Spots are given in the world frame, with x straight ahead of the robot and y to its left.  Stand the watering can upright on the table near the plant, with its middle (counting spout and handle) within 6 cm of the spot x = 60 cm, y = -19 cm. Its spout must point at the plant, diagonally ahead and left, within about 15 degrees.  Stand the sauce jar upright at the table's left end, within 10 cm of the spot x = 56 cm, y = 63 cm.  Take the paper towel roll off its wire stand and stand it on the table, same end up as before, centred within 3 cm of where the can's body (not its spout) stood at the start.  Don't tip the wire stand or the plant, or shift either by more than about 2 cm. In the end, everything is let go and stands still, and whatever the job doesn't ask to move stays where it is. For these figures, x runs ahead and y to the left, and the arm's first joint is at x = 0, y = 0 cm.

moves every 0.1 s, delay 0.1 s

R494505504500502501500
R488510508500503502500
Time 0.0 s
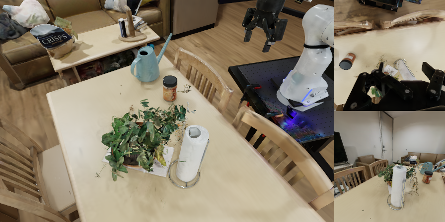C549 R575600403493598481539485409087e694526454

R475521516500506504500
R465530524501509506500
R454540533502512507500
R447547538503514508500
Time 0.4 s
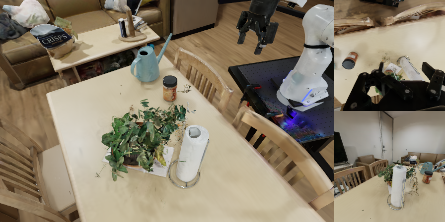C549 R569604406488597480534485407087e691524452

R442551541503515508500
R440552542503515508500
R440553542504515508500
R439552542504516508500
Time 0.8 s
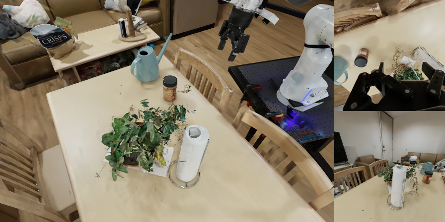C549 R554618418478596484522489403087e680520447

R439552541505516508500
R438552541505516508500
R437551541505516508500
R434551541505516508500
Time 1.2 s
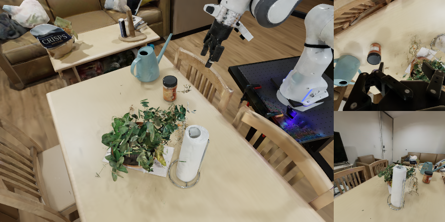C549 R538633429467594491507493400087e660517442

R434552540505516507500
R434554539505516507500
R442552534505514506500
R449550529504512505500
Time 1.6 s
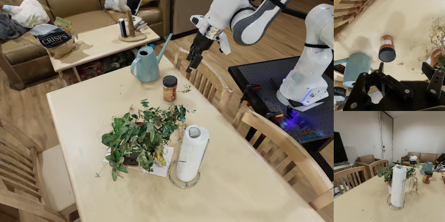C549 R522648441460592501491497400087e637520438

R462541519503508504500
R472532510502505503500
R481518504501502503500
R487507502
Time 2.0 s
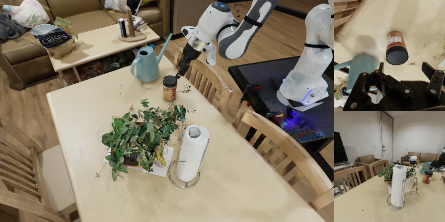C549 R513662447459591507483500401087e620527436

R490499501
R493496500
R494496500
R495496500
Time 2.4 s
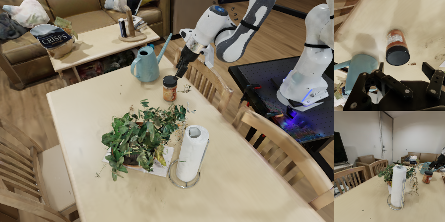C549 R511663447458590507483500401087e618529435

R496497500
R498499500
R499500501
hold
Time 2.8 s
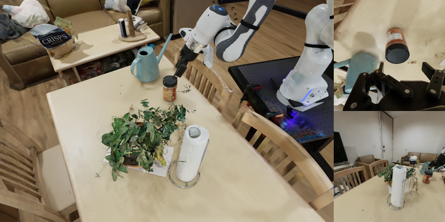C549 R510662447457590507483500401087e618529435

hold
hold
hold
hold
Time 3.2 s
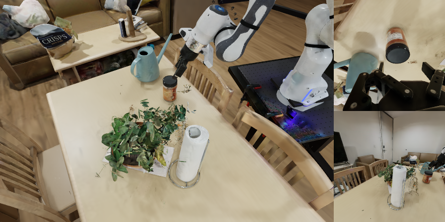C549 R510662447457590507483500401087e617529436

R499509501
R497517503
R495528505
R492536506
R488537506
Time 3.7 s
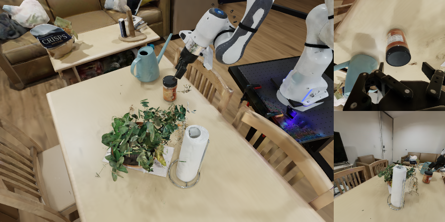C549 R510666448457590507483499402087e614531436

R486536505
R484533504
R483530504
R484526503
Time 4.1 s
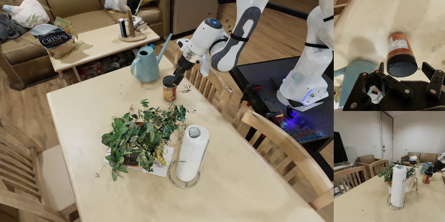C549 R508676449457590507482499402087e606538437

R485523503
R489517503
R492511502
R495505502
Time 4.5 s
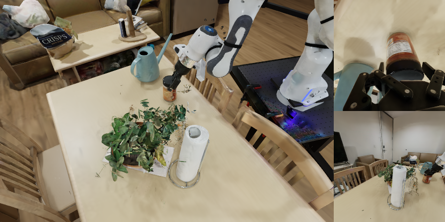C549 R505683449457590507482499402087e601543437

R496501501
R498499501
R498498501
R499499501501500500460
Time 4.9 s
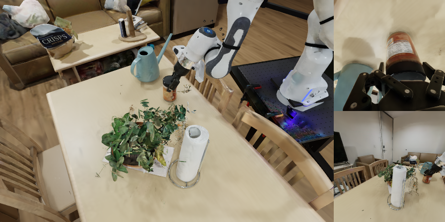C549 R504684449457590507483499402087e599544438

R500500501501500500460
R500500501501500500460
R501500501501500499460
R501494501501500499460
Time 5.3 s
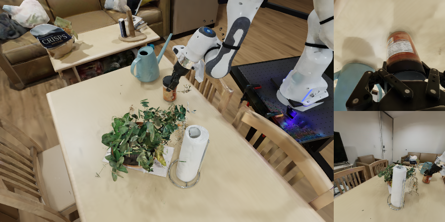C549 R504684449456590507483499402075e599544438

R501488501501500499460
R501479501
R501470501
R501466501
R503466500
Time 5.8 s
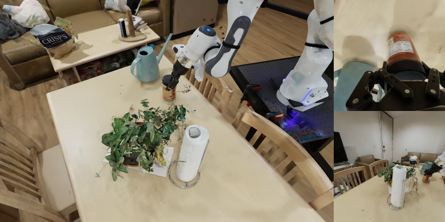C549 R503682450456589507483500402075e600543437

R505473500
R508481500
R509487500
R510490500
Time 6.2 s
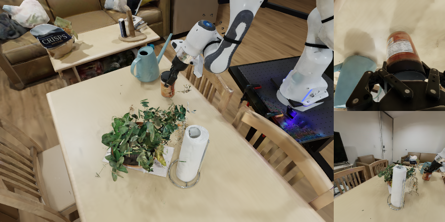C549 R501677450455589507482499402075e603540437

R510491500
R509490500
R508490500
R506491499
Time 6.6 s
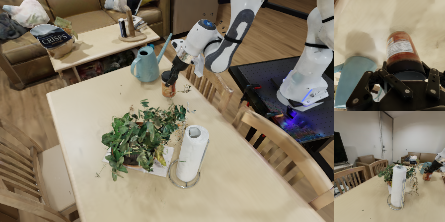C549 R503676450457590508482500402075e604539437

R504494500
R502498500
hold
R499503501
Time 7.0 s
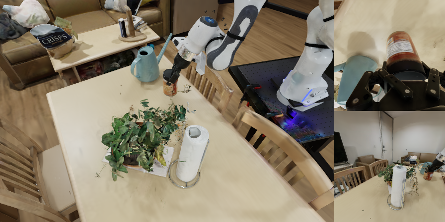C549 R504673449457590508483500402075e606537437

R498503501
R497502501
R497502500
R497502500
R497502500
R497502500
R497502500
R497502500
R497502500
R496501500
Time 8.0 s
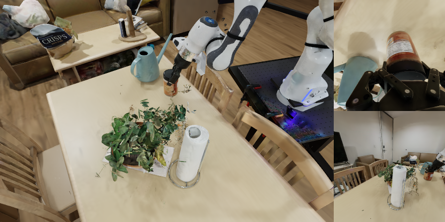C549 R505674450458590508483500402075e606537437

R497500500
R498500500
hold
hold
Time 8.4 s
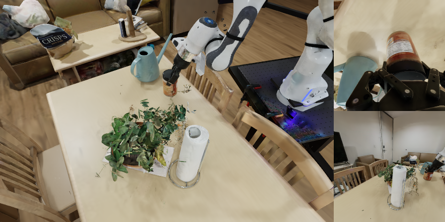C549 R504674450458590508483500402075e606538437

hold
R506499492500497501490
R512498484500494501490
R526498468499488501490
R540497454499483500490
R555493441499478500490
R564488435500475500490
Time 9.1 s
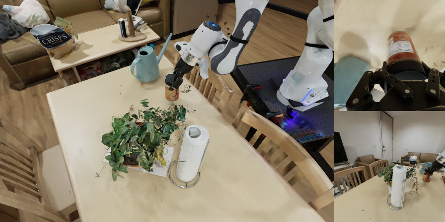C549 R508676440456590503493500400075e607537436

R569485432500473500490
R572483431500472500490
R572483432500472500490
R572484434501472500490
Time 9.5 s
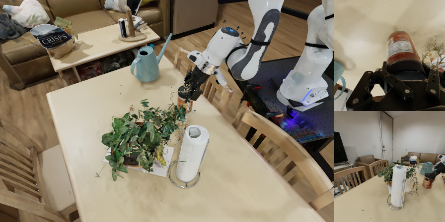C549 R526675416458590489522499403075e613532435

R570484435501472501490
R568485434501471501490
R566486432500471501490
R565486431500471501490
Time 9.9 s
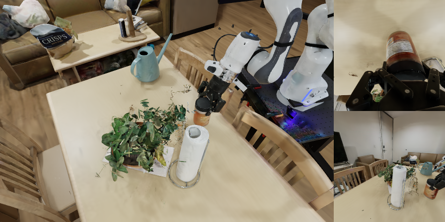C549 R544674394463590478549499413075e619528432

R562487430500471501490
R559488429501471502490
R555489427501470502490
R552490425501470502490
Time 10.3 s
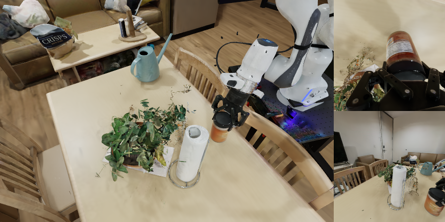C549 R559672374470590469569498428075e622527429

R545491423501469501490
R536493422502469501490
R521496418502469501490
R509499415501469500490
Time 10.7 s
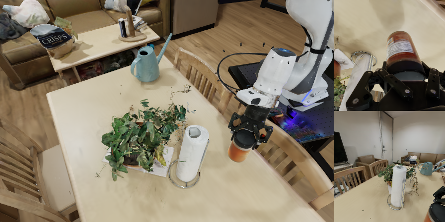C549 R573670350479590461588500453075e622527425

R496502412500469500490
R487504410499469499490
R479504408499470499490
R476505406498470499490
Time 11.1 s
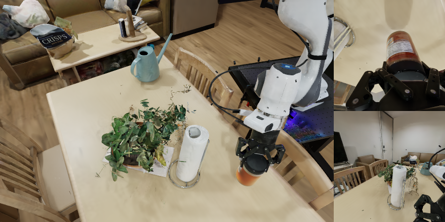C549 R575669325491591458598501482075e612535424

R472504404498470499490
R470504404498470498490
R467504404498471498490
R465505404498472498490
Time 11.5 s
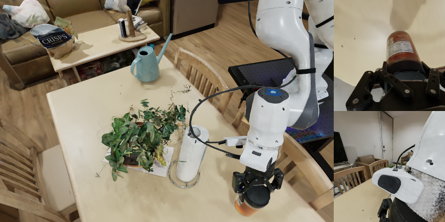C549 R569669300504591458599501512075e596552420

R466509408498474498490
R468514413499476498490
R475526433499482498490
R480535452499488498490
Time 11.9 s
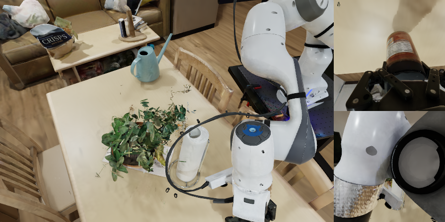C549 R560671272517590460591501541075e590575405

R485535473500493498490
R487531488501497499490
R488522496
R490514499
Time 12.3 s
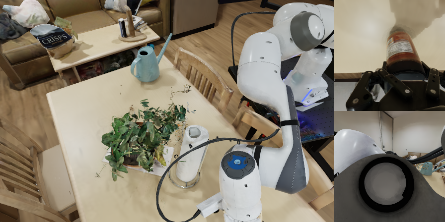C549 R558681266521589460589500546075e591588396

R492507501
R494503501
R495503503
R496503503
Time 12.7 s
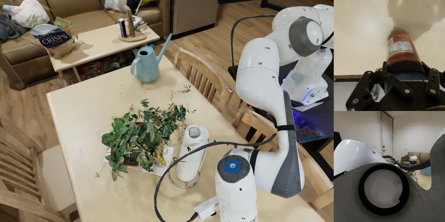C549 R557684265521589460589500546075e592591394

R496503504
R496503504
R497503504502499500514
R497503504502499500512
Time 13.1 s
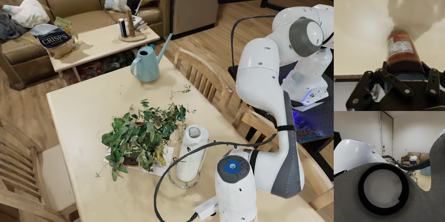C549 R557684265521589460589500546075e592592394

R497503503501500500512
R499503502501500500507
hold
hold
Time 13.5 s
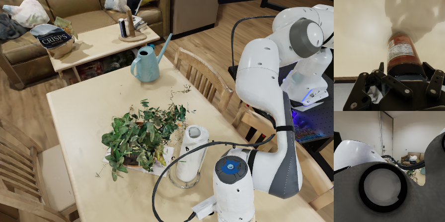C549 R556685266520590461589500546087e592592394

hold
hold
hold
hold
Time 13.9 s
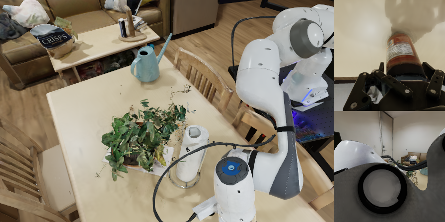C549 R556685265521590461589500546087e592592394

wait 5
R502492502
R504485503
R504469503
R504454504
R500440513
R497432522
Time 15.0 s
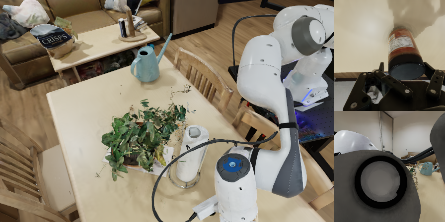C549 R556678264521589460589500546087e592589394

R488427538502502500500
R481427549503503500500
R472435562504506500500
R465443569504508500500
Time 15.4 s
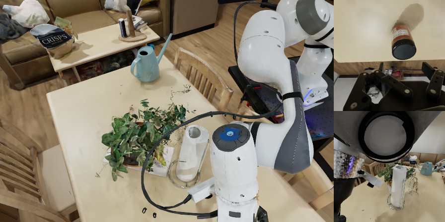C549 R550657270520589458589501545087e591577402

R461452572504509500500
R459458572504510500500
R459461571504510501500
R459462569503510501500
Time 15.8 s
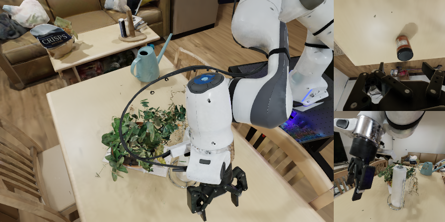C549 R534641289516589458593500535087e590565415

R460462569503510501500
R460463570503510501500
R461466572503510501500
R461468574503511501500
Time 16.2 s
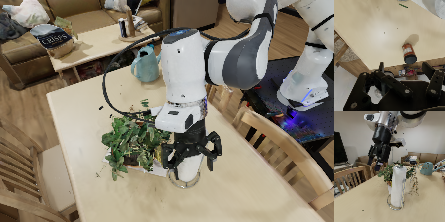C549 R518630308511590457597499524087e591558425

R462472576503511501500
R463475578503511501500
R465479580504511501500
R466482581504512501500
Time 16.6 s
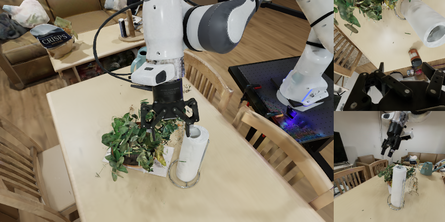C549 R504620330506590456599499511087e593553435

R467486583504512501500
R469488584504512501500
R471492586504513500500
R473495587503513500500
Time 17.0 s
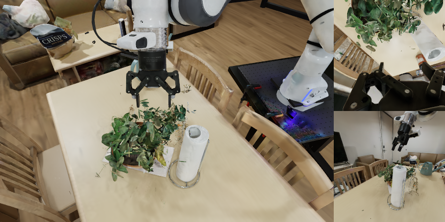C549 R492616354500590457600499498087e595550443

R476499588503513500500
R478503588503513500500
R481507589503513500500
R484510588503513500500
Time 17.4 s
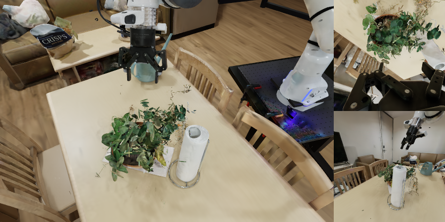C549 R482615380494591458599499483087e598548451

R487514588503513500500
R489517588503513500500
R491521587503513500500
R492523586503513501500
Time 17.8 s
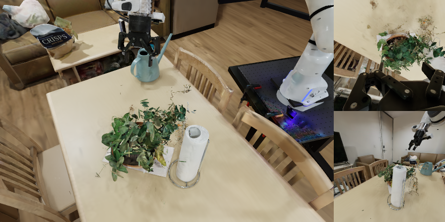C549 R476619407490591461595498470087e600548458

R492526585503513501500
R493528584502513502500
R493529583502513502500
R493531582501513502500
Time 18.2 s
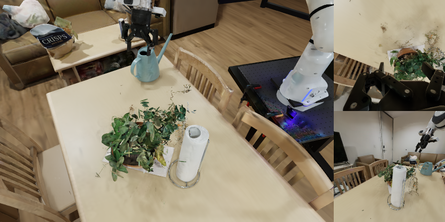C549 R473625434485592464590498457087e601549464

R492532582501513502500
R490533581501513502500
R488533581500513502500
R485532581500513502500
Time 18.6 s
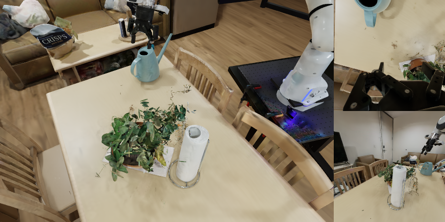C549 R472634460481593469583498445087e602552471

R484529574500512502500
R484527568500511502500
R485522551499509502500
R487518537499506502500
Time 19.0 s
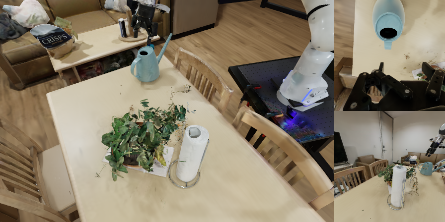C549 R470641483477593472576499435087e600558476

R490512521499504501500
R493508510
R495505503
R497505500
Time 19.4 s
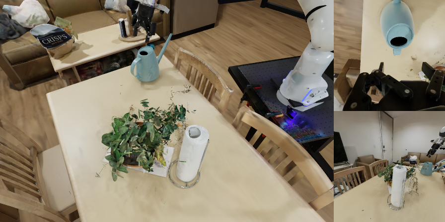C549 R468644491475593473573500431087e599563478

R499505500
R500506500
R500506501
R500504501
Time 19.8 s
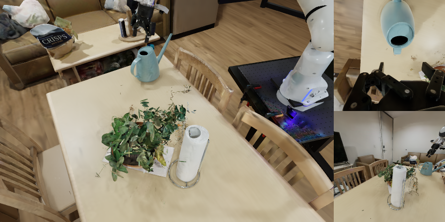C549 R467644490475593473573500431087e598563478

R500502501
hold
hold
hold
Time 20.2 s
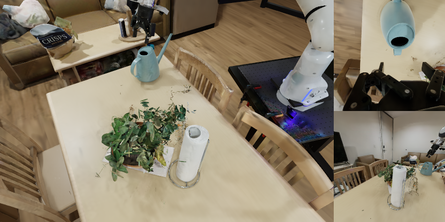C549 R467645491475593472573499431087e598564478

hold
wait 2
R498507498501499500465
R496513495501499500465
R491525489500498500468
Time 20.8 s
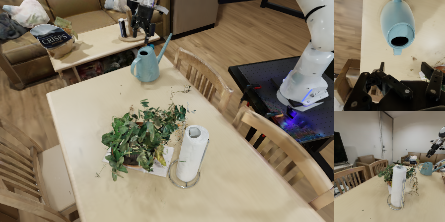C549 R467645490475593472573499431079e597565478

R486534486500497501479
R482540485501497501489
R479542486501497502500
R479538490502498503500
